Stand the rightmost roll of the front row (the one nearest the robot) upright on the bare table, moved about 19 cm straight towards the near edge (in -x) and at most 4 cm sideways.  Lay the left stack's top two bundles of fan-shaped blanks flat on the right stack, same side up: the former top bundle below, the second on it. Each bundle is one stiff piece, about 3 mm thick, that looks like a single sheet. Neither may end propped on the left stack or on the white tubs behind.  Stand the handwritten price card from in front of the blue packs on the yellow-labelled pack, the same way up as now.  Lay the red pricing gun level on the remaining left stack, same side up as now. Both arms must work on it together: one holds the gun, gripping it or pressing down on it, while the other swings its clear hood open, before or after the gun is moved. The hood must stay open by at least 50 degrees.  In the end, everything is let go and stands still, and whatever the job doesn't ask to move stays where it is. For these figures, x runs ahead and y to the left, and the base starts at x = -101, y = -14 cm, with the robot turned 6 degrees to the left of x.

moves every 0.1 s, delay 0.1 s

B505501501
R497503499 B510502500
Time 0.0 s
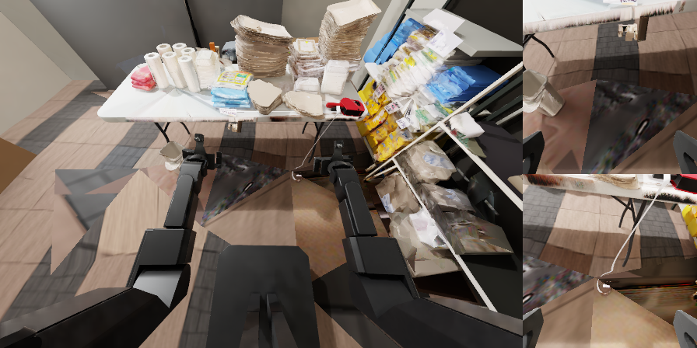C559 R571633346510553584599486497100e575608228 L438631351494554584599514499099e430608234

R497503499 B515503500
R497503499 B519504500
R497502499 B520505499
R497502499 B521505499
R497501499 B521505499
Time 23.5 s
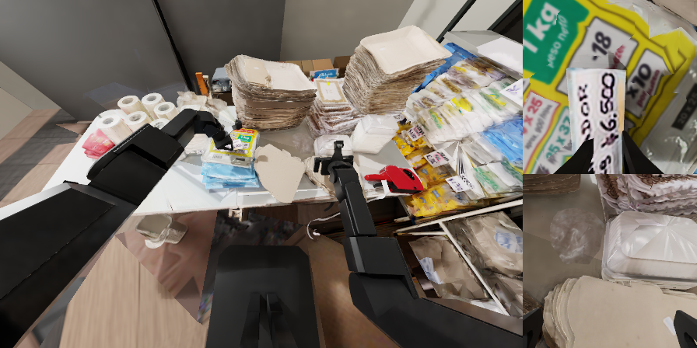C560 R575630347509553584599486498100e580605229 L466634362532594514539500408019e421567290

L500503498499499501527
L500503498499499501527
L502502498500500499519
hold
hold
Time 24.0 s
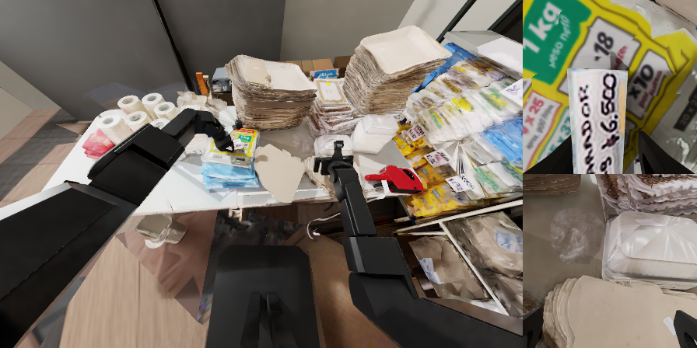C560 R575630347509553584599486498100e580605229 L466634362531594514539501408044e421567290

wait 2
L499477498
L497455498500499500500
L487451501509493496540
L472461498513486495540
L465483484511485495540
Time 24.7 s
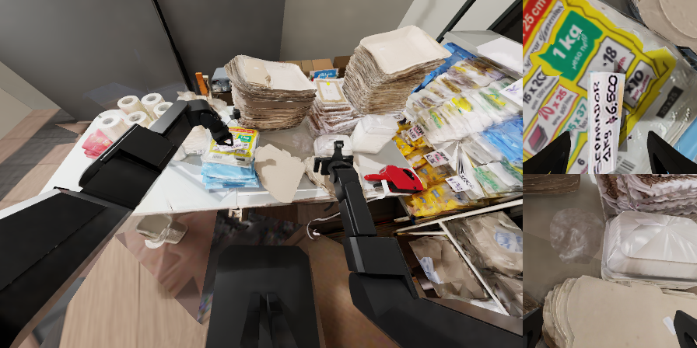C560 R575630347509553584599486498100e580605229 L464620362531593520547503412068e416569285

L469492483511485495522
L473489487512485495510
L471487489512486496500
L468487488512485496500
L467489488511484497500
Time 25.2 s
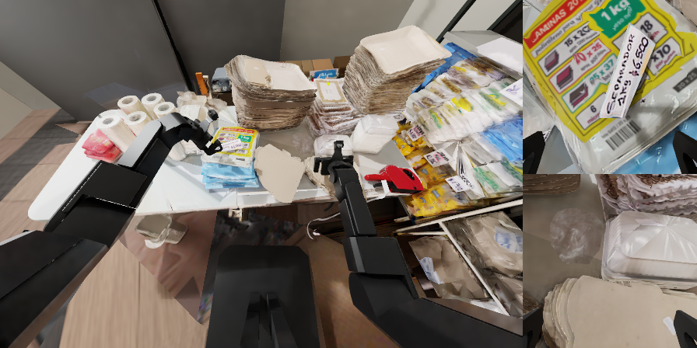C560 R575630347509553584599486498100e580605229 L449617356530584544571511431099e403578263

L468490486511485497500
L470488487512485496500
L467488487511484496500
L468489487511484496500
L467489487511484497500
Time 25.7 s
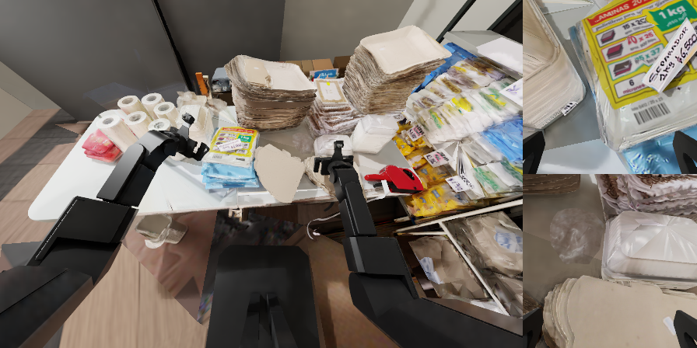C560 R575630347509553584599486498100e580605229 L435614350520572567589515457099e399584245

L468489486510485497500
L470489487511485496500
L471489488511484496500e511513470
L473492487510484495500e516515472
L475492487511484494500
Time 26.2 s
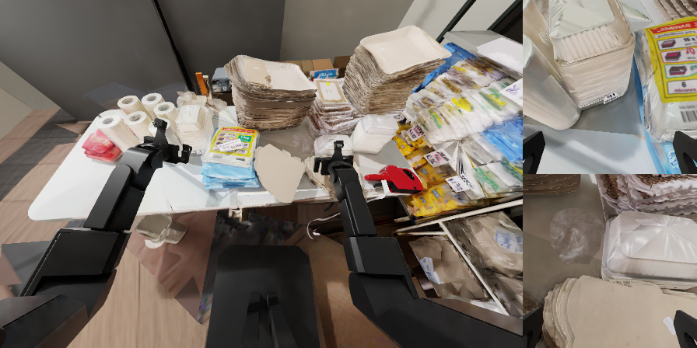C560 R575630347509553584599486498100e580605229 L418610345502558582598513488099e401589230

L470493492511484495500
L470495497511484495500
L469501508509485496500
L470509515507486496500
L472511518505488497500
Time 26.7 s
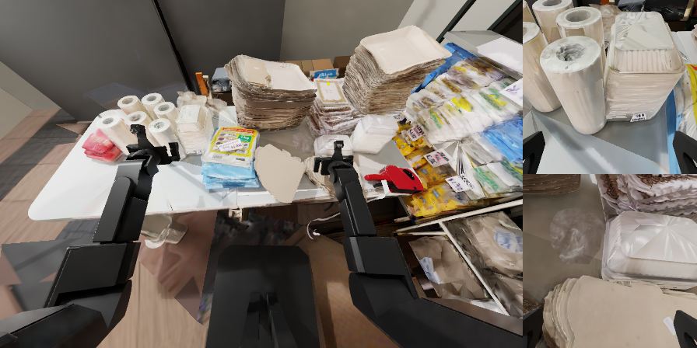C560 R575630347509553584599486498100e580605229 L405609344484542589599505516099e409595224

L481503523504493498500
L486502522502496499500
L489503520
L492503517
L494501514
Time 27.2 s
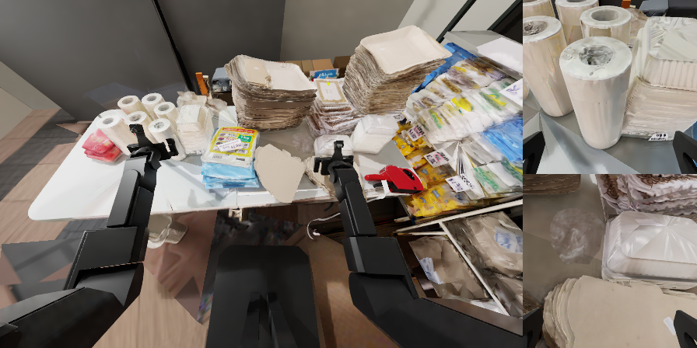C560 R575630347509553584599486498100e580605229 L398612352477539589597501525099e412596231

L496500513
L497499513502499500500
L496498512
L497499511
L498499512
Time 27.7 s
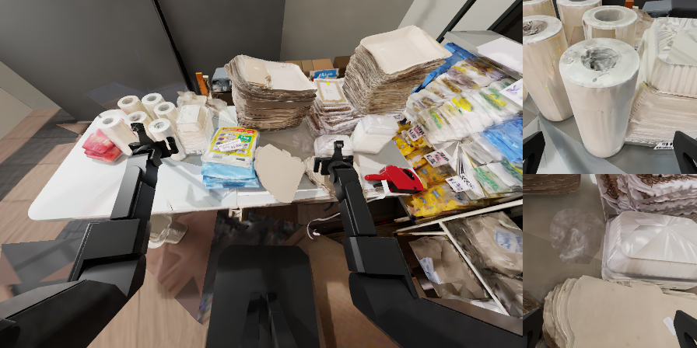C560 R575630347509553584599486498100e580605229 L396614355476538589597501526099e412595235

L498497510
L499496508
L500495506
L500494506
L500494506
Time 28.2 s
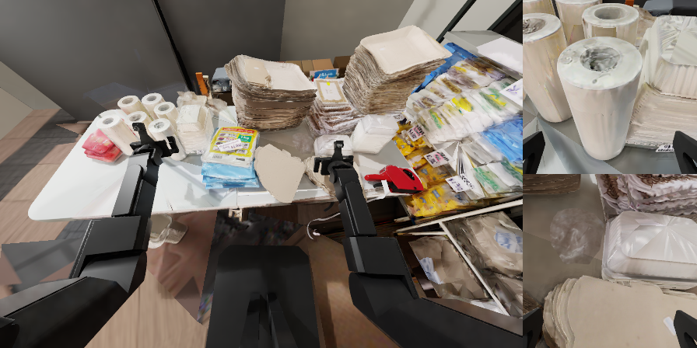C560 R575630347509553584599486498100e580605229 L395615357476539589597501526099e412595237

L500494506
L500495504
hold
hold
hold
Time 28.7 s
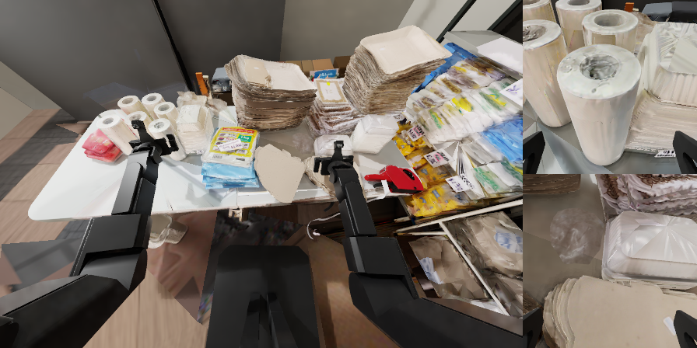C560 R575630347509553584599486498100e580605229 L395614358476538589597501526099e412595238

L498501502
L495502503
L492502504
L491502503
L489501503
L490499502
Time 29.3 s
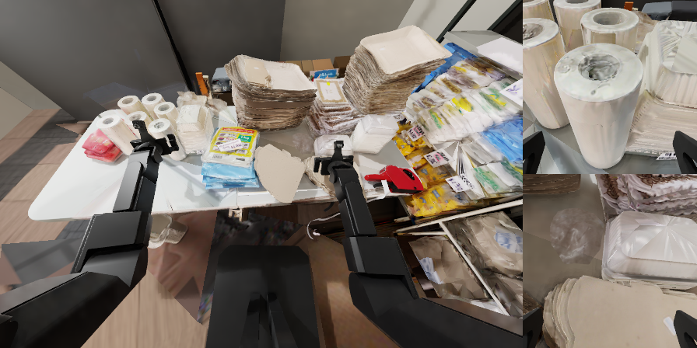C560 R575630347509553584599486498100e580605229 L394615360476538589597500526099e412595239

L491498500
L492496499
L492496499
L493496499
L493497499
L495497499
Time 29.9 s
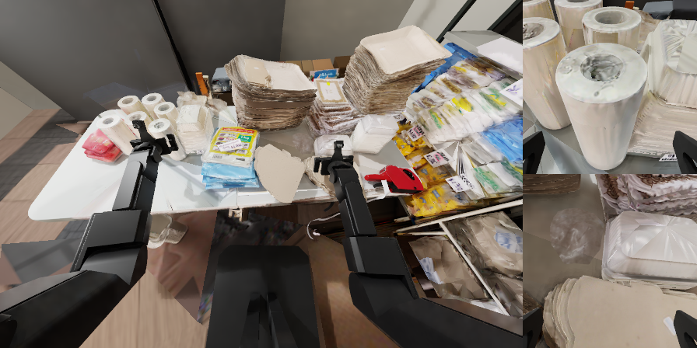C560 R575630347509553584599486498100e580605229 L393615360476538589597501526099e411594240

L497499499
hold
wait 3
L495505511
L491509522
L492508519
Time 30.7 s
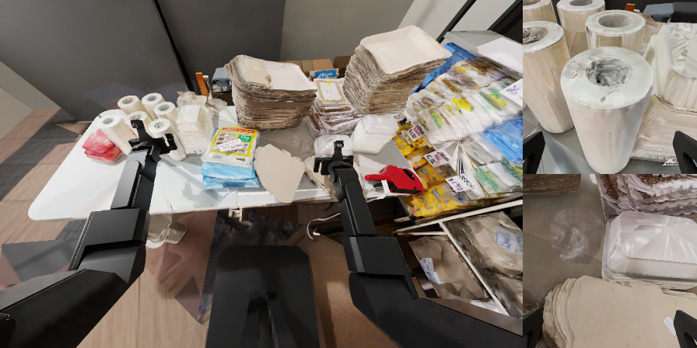C560 R575630347509553584599486498100e580605229 L391616362476537590597501526099e411593242

L495509516
L496513514
L496512516
L497508514
L498509511
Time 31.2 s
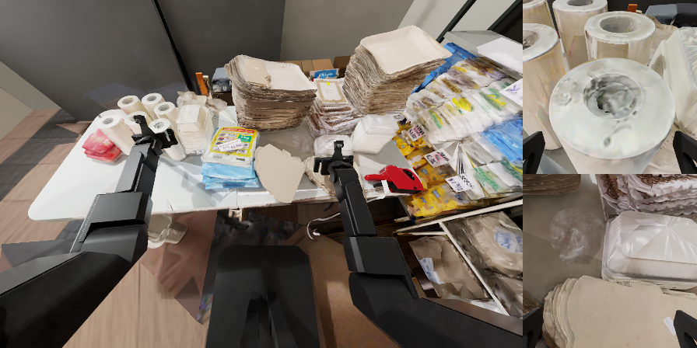C560 R575630347509553584599486498100e580605229 L388618371476537590596500526099e410590251

L499509509
L500508508
L501506508
L501506508
L501506507
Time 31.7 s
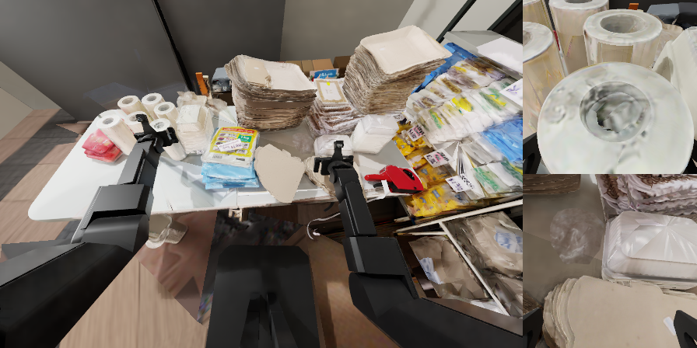C560 R575630347509553584599486498100e580605229 L387620375476537590596500526099e410588256

L501506507
L502505504499500500481
L503504502499500500481
L503504500499500500489
L503504500499500500488
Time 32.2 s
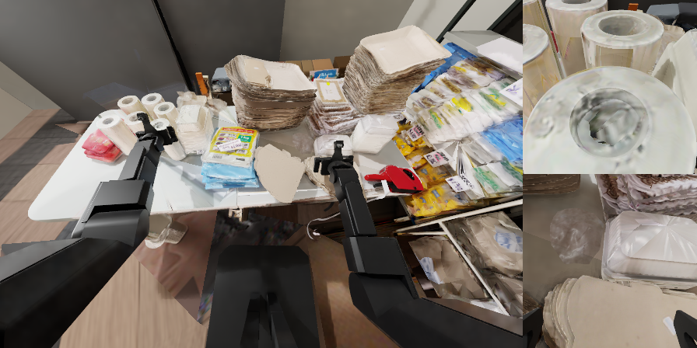C560 R575630347509553584599486498100e580605229 L386621377476537590596500526092e410587259

L503504500499500500488
L502503500
L502503500
L502503500
L502503500
L502503500
L502503500
L502502500
L501502500
L502490493
L503478486
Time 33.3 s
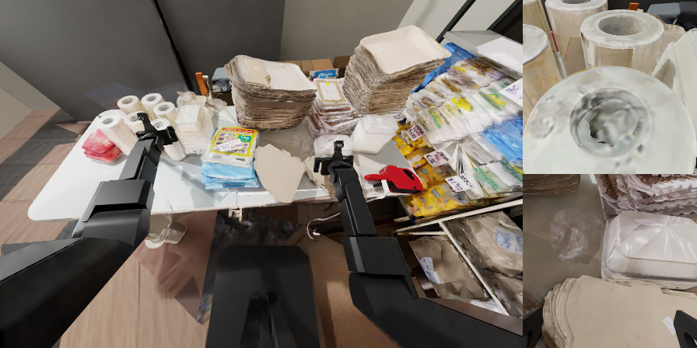C560 R575630347509553584599486498100e580605229 L386621377475539589596500527092e410587258

L502476473
L498475466505501501490
L494474473505501502490
L490474473506500503490
L488476469506500502490
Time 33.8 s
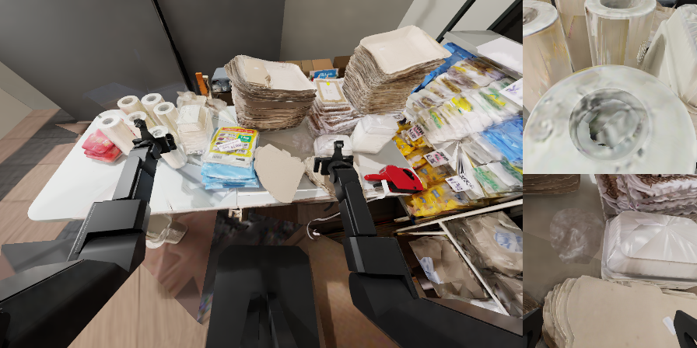C560 R575630347509553584599486498100e580605229 L389621363476543587597500526092e410592244

L489475470506501503490
L489474469505500503490
L490476467505500502490
L491475470505501503490
L490475470505501503490
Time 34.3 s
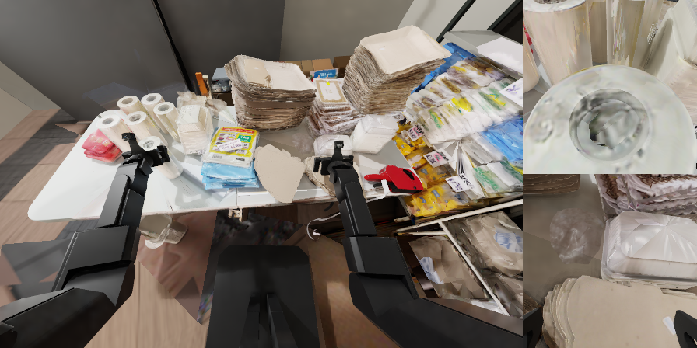C560 R575630347509553584599486498100e580605229 L387621347476543587596499527092e408594228

L491476469505501503490
L492475470505501503490
L493478477505501503490
L494482483505501503490
L495484486505501503490
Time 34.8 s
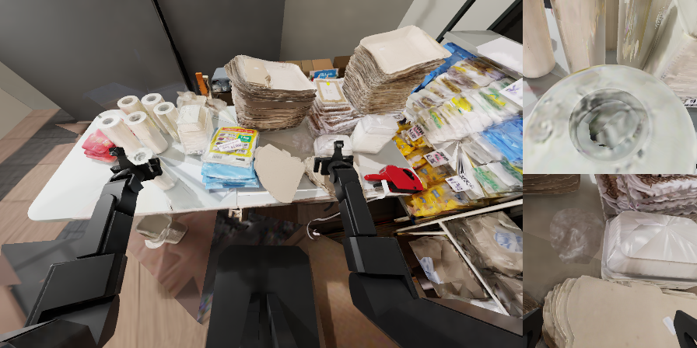C560 R575630347509553584599486498100e580605229 L385621332476542587596500527092e407593214

L495485489504501502490
L496489494503501502490
L497492498503501502490
L497495499503501502490
L497498499
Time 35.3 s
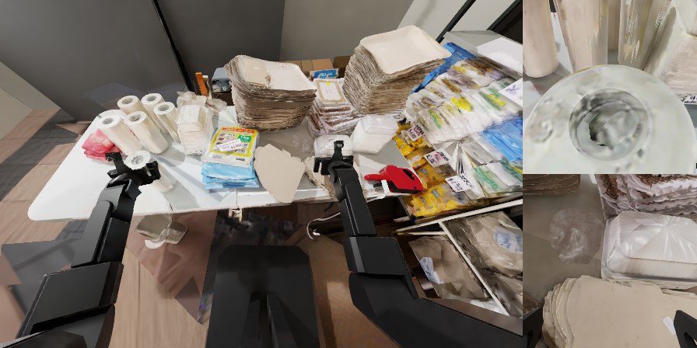C560 R575630347509553584599486498100e580605229 L384621329476540589596500526092e407593210

L498497499
L499500499
L498502499
L497502498
L497502498
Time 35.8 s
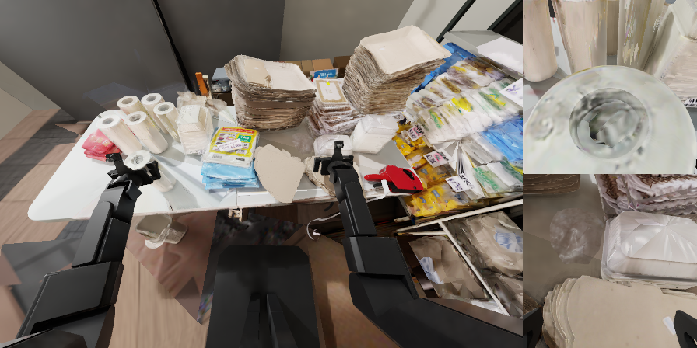C560 R575630347509553584599486498100e580605229 L384621330477537590597500525092e407593210

L497502498
L497502497
L497503497
L497502497
L497501498
L498502498
L498502498
R497495491501503507460 L498502498499499500514
R495490481502505515460 L498502498499499500508
R493486474503506518460 L499501499499500500507
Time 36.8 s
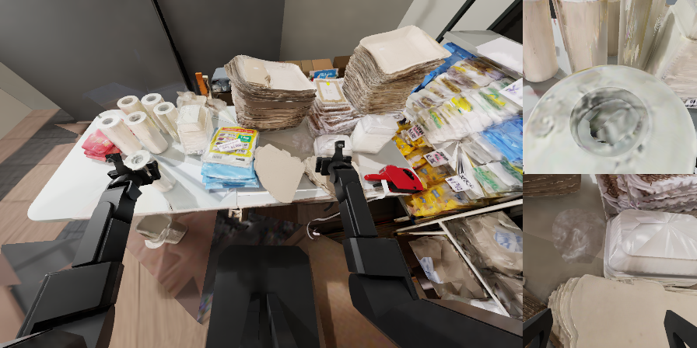C560 R574630345507554584600493496075e579606228 L384621329476537590597500526095e407593210

R494485474504507518466
R494483479504507517481 L501483497
R495484480503506515495 L501468495
R496486485503505511500 L501462495503501502500
R496488484503505511500 L503455495505502501500
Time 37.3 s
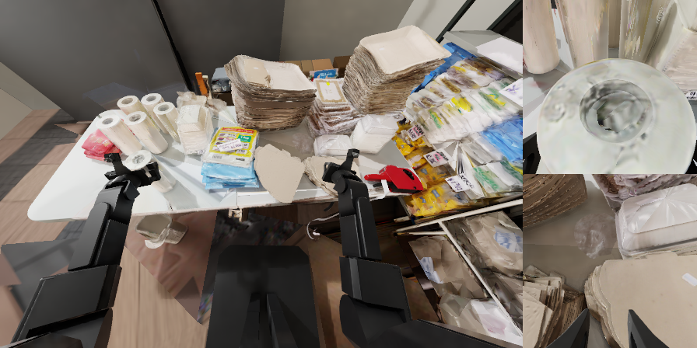C560 R571625334500552586597522486029e571607215 L384619327476541588596500527099e407592208

R493488482503505514500 L508455492504502499500
R496490483503505511500e493499482 L509459492504502500500
R495490484503504510500e496498483 L517470487505505497500
R491489485502503510500 L527482480506508493500
R490488484502504511500 L529490474504508493500
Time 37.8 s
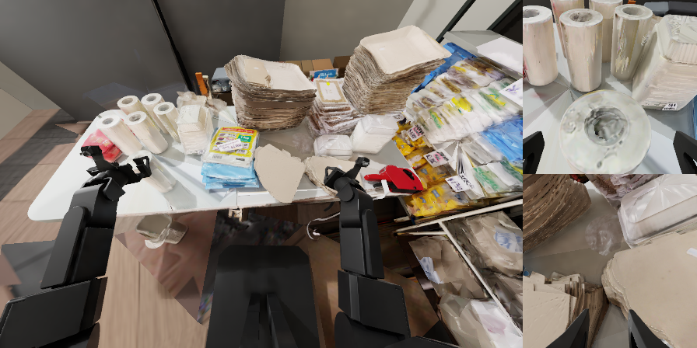C560 R569621326497548587589542480029e565607207 L388606322481539590597494522099e406590202

R487489483503504513500 L531492474504508492500
R489491482503505512500e494496480 L533489476506508491500
R491492481502505512500e499495479 L532491474505508491500
R483491481502502511500 L532492474504508491500
R484489482503504511500 L531491474504508491500
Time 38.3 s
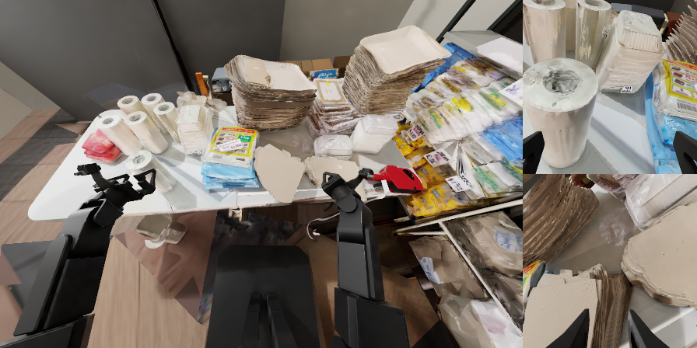C560 R563618317493544589575562475029e560605197 L403605308502536593597477507099e410586186

R480491482503504513500e491494479 L531491474505507491500
R478493481502504512500e497493478 L531492474505507491500
R475494480502502510500 L532492474504508490500
R474493480503503512500 L530492474504507491500
R470494479502504514500e489490477 L518492485503504495500
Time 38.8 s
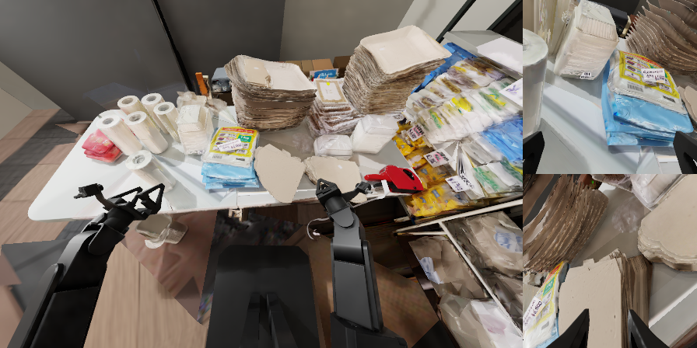C560 R554616309492540591560576473029e555602188 L416604296518529594592462494099e413582175

R467495478502504514500e495489477 L509494494
R470494480502502510500 L504491501
R484497489501501506500e505495490 L504491501e504503500
R480495489502502509500e504495490 L504491501
R474493484503502510500 L504491502
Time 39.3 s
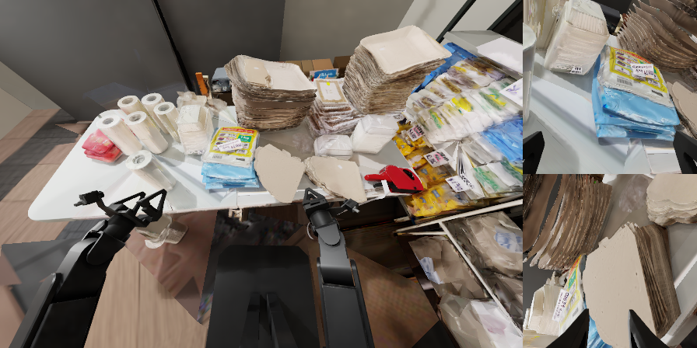C560 R541615300491535593541587471029e551597178 L418604293521529593591460492099e414580172

R481498485500501508500e503493487 L504493502e503502500
R482499487500502508500e507495491 L502495502
R491493497503500503500e517501500 L501497501e502501500
R483502492502501508500
R481507489502503512500
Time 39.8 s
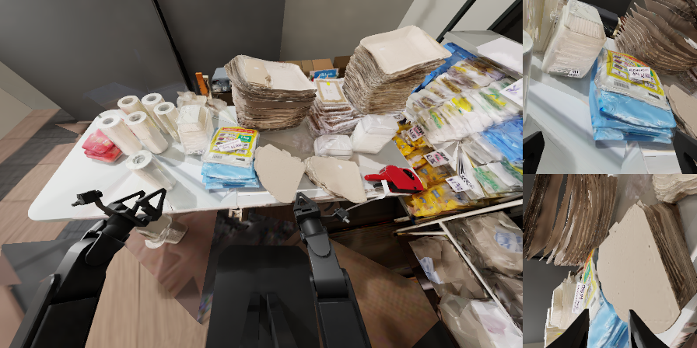C561 R533615295492530595528592473029e552597174 L419605294522527594591460490099e414583173

R481517486498503511500e508497495
R487522493498502508500e518503504
R491520499500498505500
R498521503499501504500
R499517503499501503500e516507511
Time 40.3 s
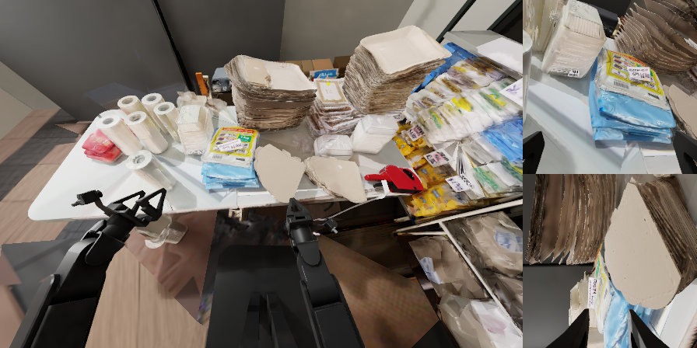C561 R527621292491527596511596474029e556597173 L419605294522527594591460490099e414583173

R500514503499501503500e521507512
R497511503501498501500
R497511502500500503500
R497513501499500503500
R498511503500501503500e513505511
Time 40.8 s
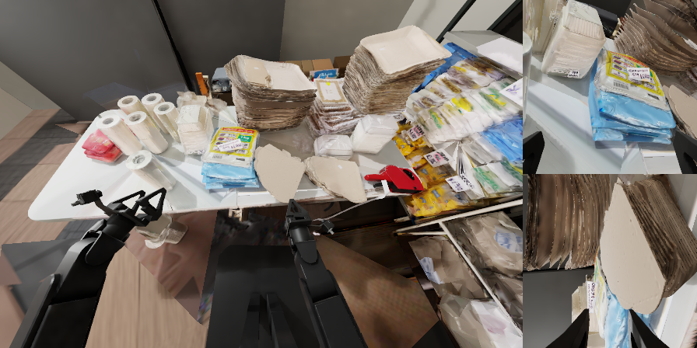C561 R527625293492526596505597475029e560598176 L419604294522527594591460490099e414583173

R499508503e516505512
R496505502500497499500
R499503500
R498503500
R498502500
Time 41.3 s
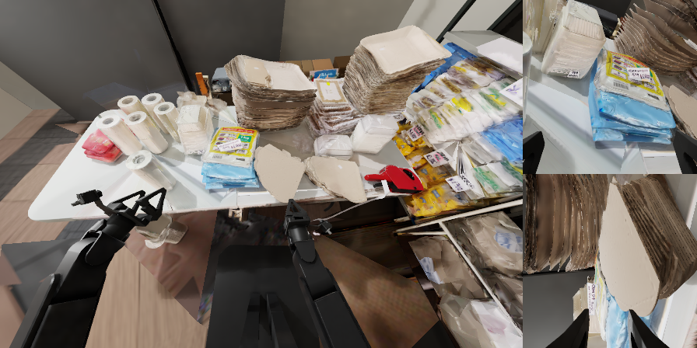C561 R527627294492525596503597475029e563599179 L419604294522527594591460490099e414583173

R498502500
R499502501
R500502501
hold
hold
